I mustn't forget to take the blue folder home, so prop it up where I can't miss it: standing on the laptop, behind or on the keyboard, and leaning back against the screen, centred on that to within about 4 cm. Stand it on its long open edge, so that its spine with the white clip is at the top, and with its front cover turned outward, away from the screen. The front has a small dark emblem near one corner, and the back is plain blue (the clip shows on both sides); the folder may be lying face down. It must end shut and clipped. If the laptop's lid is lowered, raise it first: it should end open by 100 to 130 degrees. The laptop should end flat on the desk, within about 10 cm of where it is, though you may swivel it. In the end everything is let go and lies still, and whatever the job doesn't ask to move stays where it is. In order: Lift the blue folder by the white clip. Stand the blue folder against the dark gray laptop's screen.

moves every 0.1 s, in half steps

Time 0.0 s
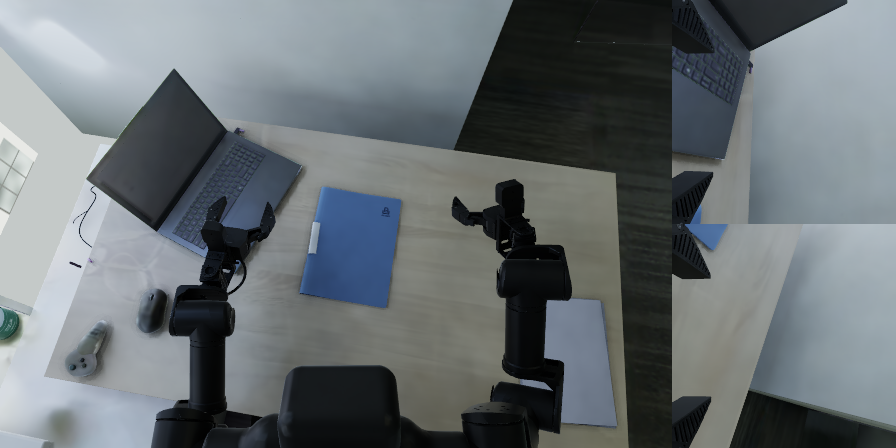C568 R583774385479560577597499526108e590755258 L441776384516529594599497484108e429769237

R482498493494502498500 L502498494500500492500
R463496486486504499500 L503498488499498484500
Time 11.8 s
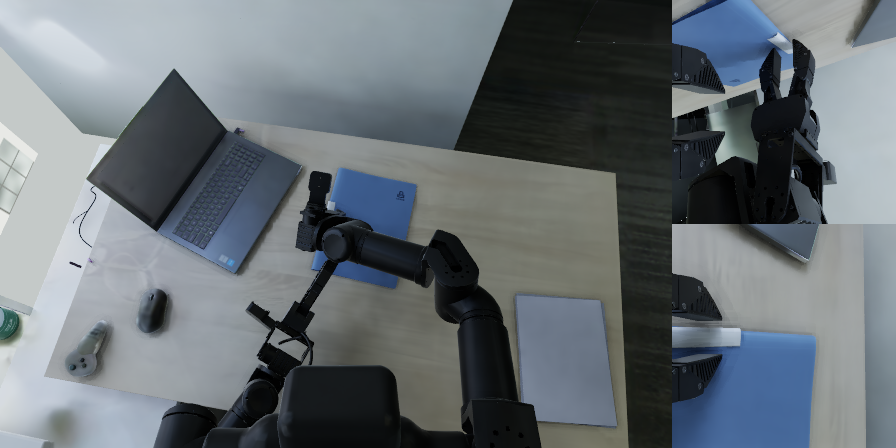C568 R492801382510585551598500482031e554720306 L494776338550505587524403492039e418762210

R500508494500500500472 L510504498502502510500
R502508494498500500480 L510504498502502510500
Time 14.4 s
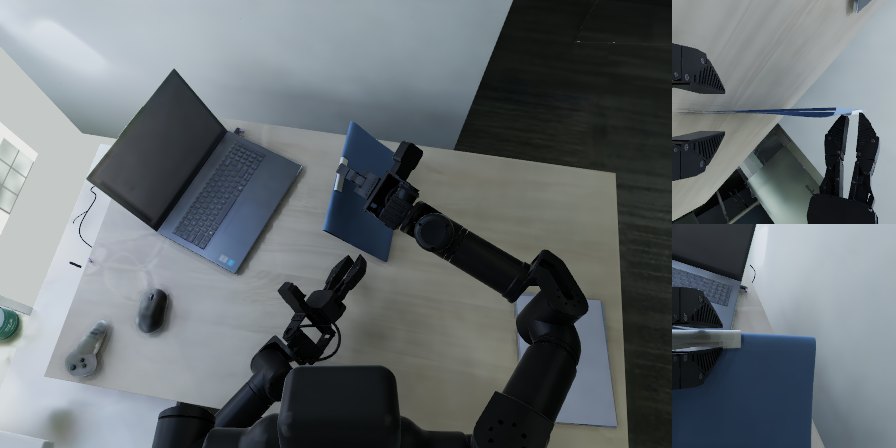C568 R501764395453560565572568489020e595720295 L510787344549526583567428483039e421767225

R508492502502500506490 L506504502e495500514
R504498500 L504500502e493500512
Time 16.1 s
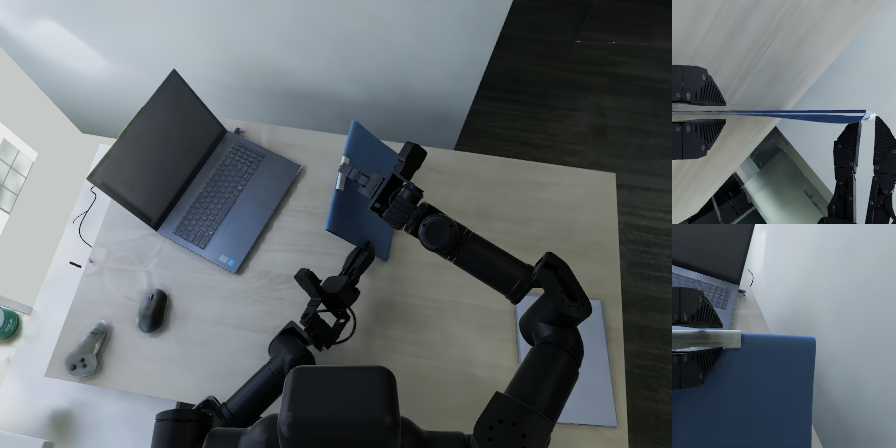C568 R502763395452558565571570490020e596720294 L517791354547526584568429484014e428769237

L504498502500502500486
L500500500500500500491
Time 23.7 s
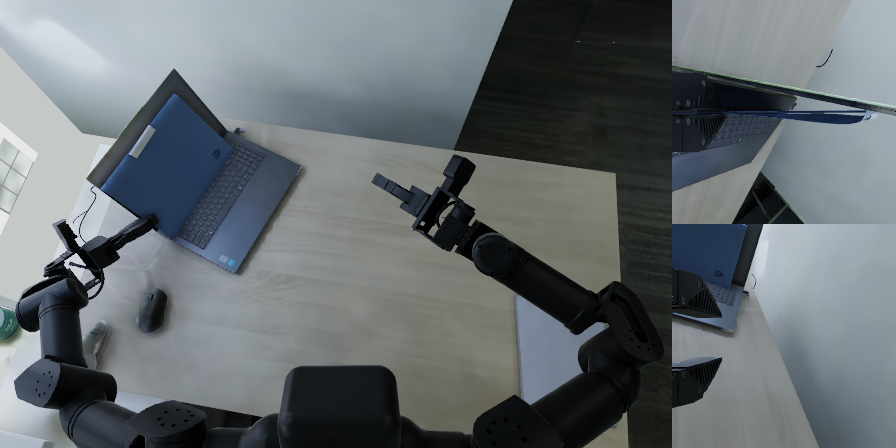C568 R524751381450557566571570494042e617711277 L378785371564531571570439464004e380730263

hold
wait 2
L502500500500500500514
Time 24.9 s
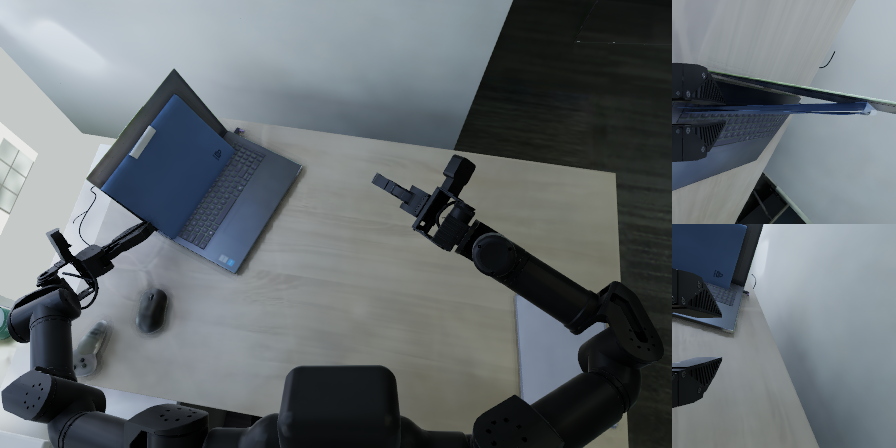C568 R524751381450557566571570494042e617711277 L376784365563532571571439464018e376728255

L490470466500500500508
L494456464500502500517
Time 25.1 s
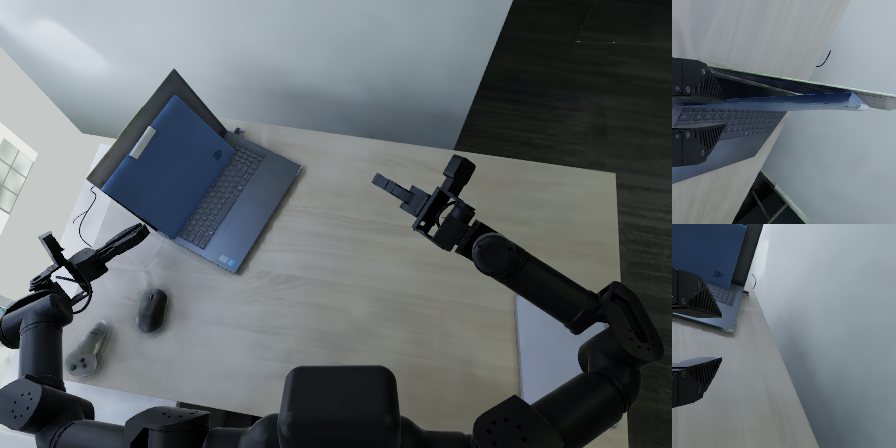C568 R524751381450557566571570494042e617711277 L375780362563531571571439464025e373725250

L498448462498502500513
L499450468500502502516
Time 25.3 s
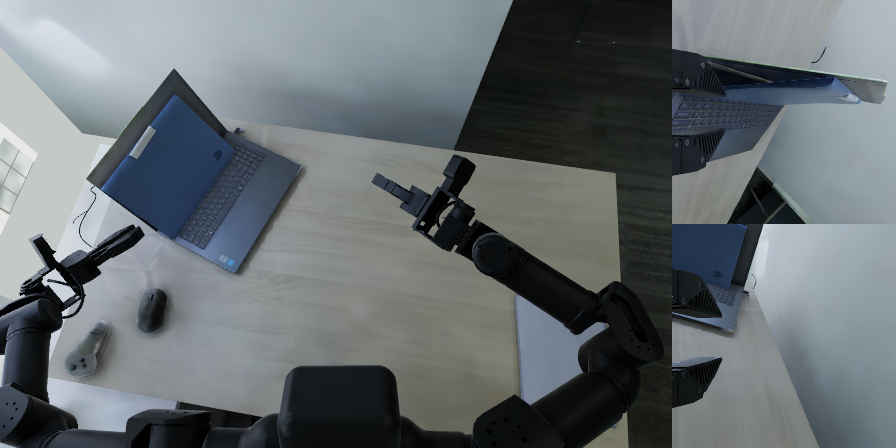C568 R524751381450557566571570494042e617711277 L374773358563531571571439464034e369719246

L503462472498502502511
L505486482498502500507
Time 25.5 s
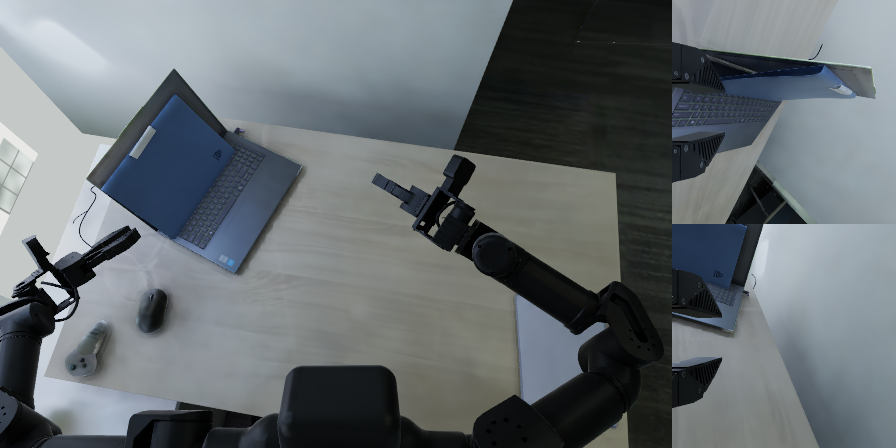C568 R524751381450557566571570494042e617711277 L373770356563531571571440464041e368714243

L506500492
L506504498
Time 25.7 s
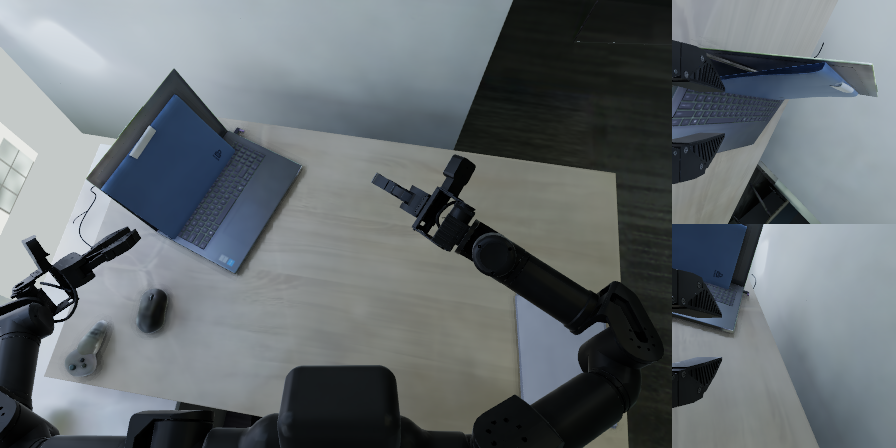C568 R524751381450557566571570494042e617711277 L374770356563532571571440463043e367713243

hold
hold
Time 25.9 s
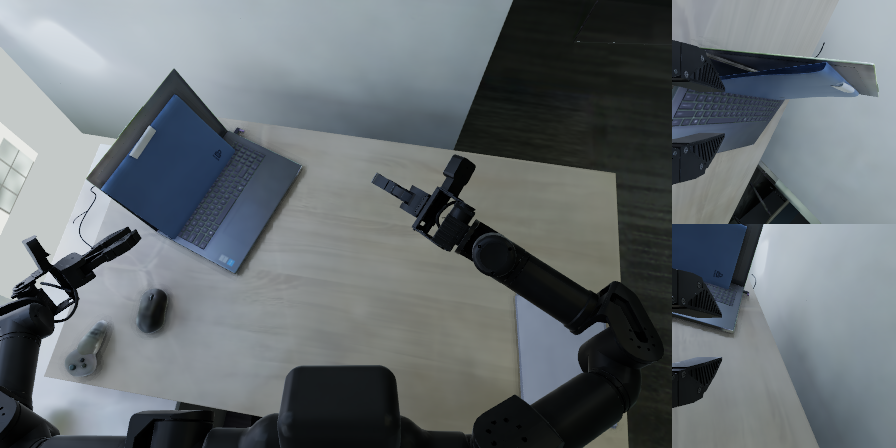C568 R524751381450557566571570494042e617711277 L374770356563532571571440463043e367713243

hold
hold
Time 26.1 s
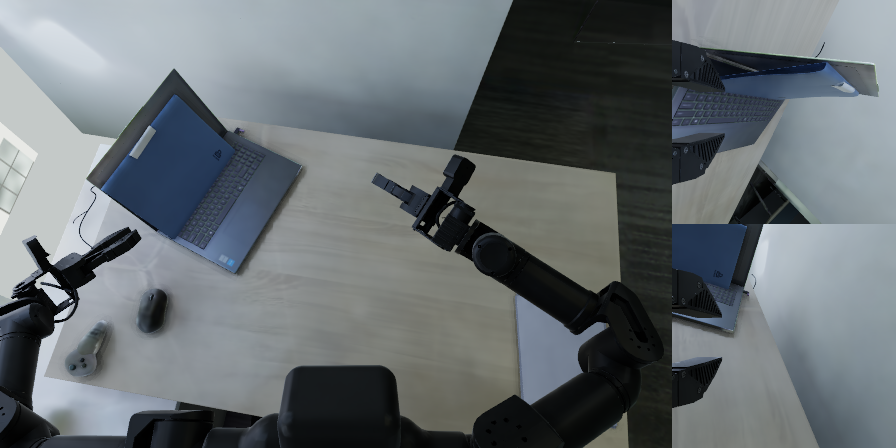C568 R524751381450557566571570494042e617711277 L374770356564532570571440463043e367713243

hold
hold
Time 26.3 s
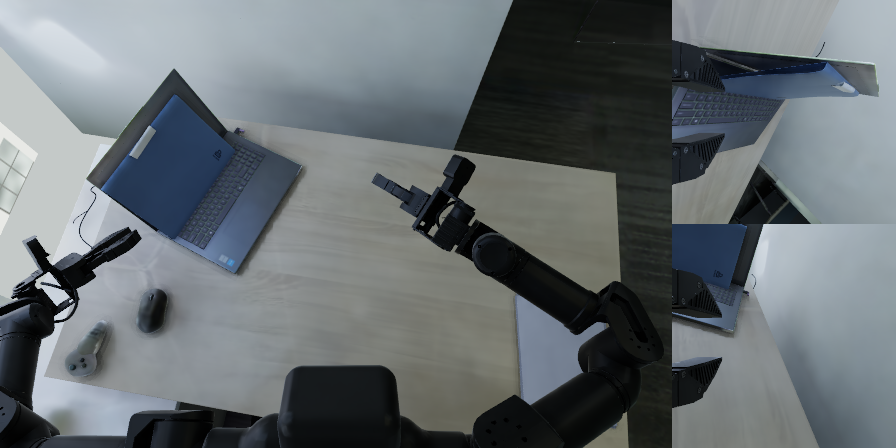C568 R524751381450557566571570494042e617711277 L374770356564532570571440463043e367713243

hold
hold
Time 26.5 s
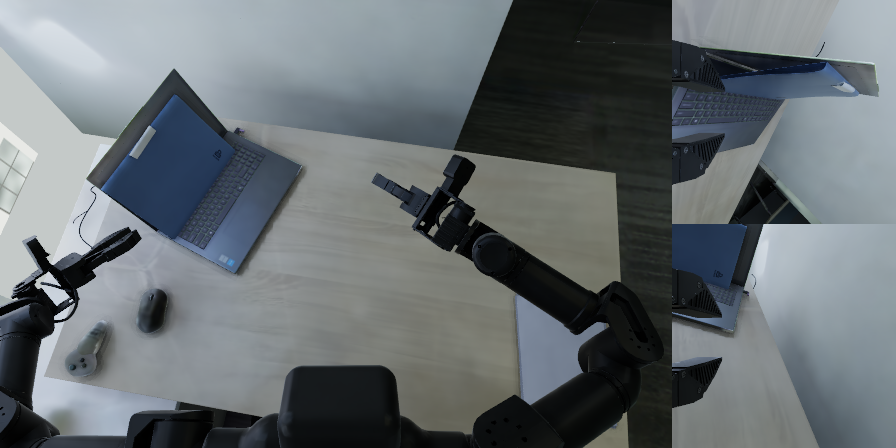C568 R524751381450557566571570494042e617711277 L374770356564532570571440463043e367713243

hold
hold
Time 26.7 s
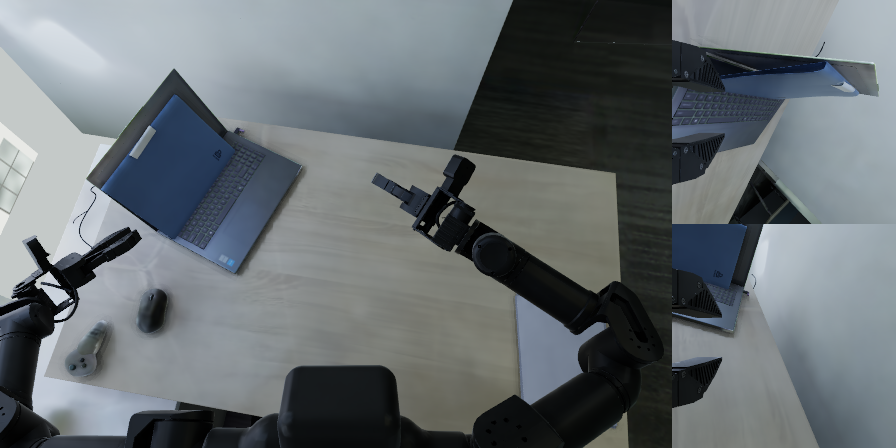C568 R524751381450557566571570494042e617711277 L374770356564532570571440463043e367713243

hold
hold
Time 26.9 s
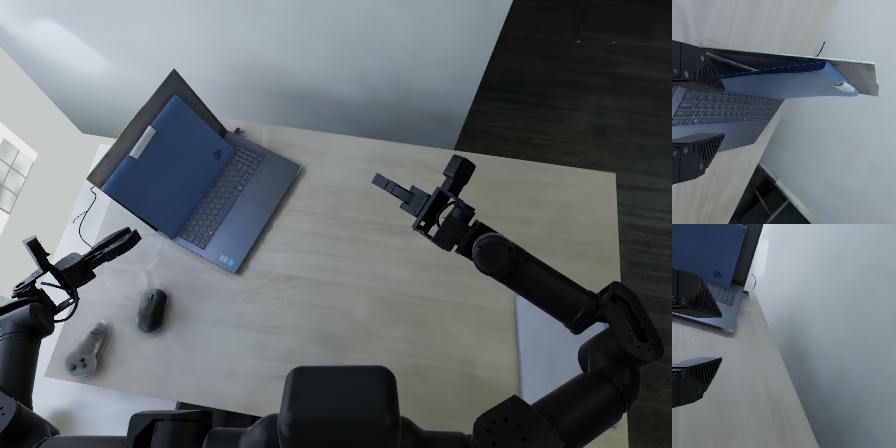C568 R524751381450557566571570494042e617711277 L374770356564532570571440463043e367713243

done
